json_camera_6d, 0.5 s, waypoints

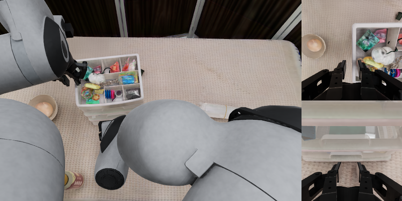R -118 101 823, -7 -26 96, 99 -9 4, 30. L -240 -60 653, -2 37 93, 99 -10 6, 24. Camera 841, 0 -36 -93
{"right": {"position": [-0.118, 0.101, 0.823], "rotation": [-0.079, -0.961, -0.266, 0.995, -0.093, 0.043], "gripper": 0.030}, "left": {"position": [-0.240, -0.060, 0.653], "rotation": [-0.110, -0.922, 0.370, 0.994, -0.095, 0.058], "gripper": 0.024}}

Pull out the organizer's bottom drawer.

{"right": {"position": [-0.126, 0.086, 0.841], "rotation": [-0.099, -0.963, -0.251, 0.993, -0.114, 0.045], "gripper": 0.030}, "left": {"position": [-0.237, -0.058, 0.676], "rotation": [-0.116, -0.927, 0.357, 0.993, -0.107, 0.044], "gripper": 0.025}}
